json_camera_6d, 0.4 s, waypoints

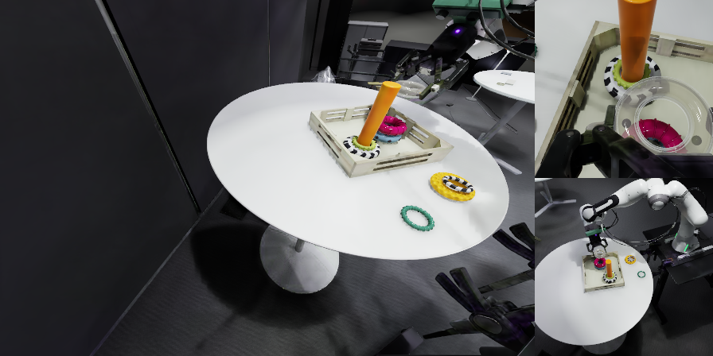R 374 -234 505, -63 72 28, -45 -64 62, 83. Camera 350, 1 -69 -72
{"arm": {"position": [0.374, -0.234, 0.505], "rotation": [-0.627, -0.271, -0.730, -0.453, -0.636, 0.625], "gripper": 0.083}}

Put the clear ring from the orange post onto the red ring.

{"arm": {"position": [0.381, -0.208, 0.548], "rotation": [-0.627, -0.284, -0.725, -0.426, -0.654, 0.625], "gripper": 0.043}}
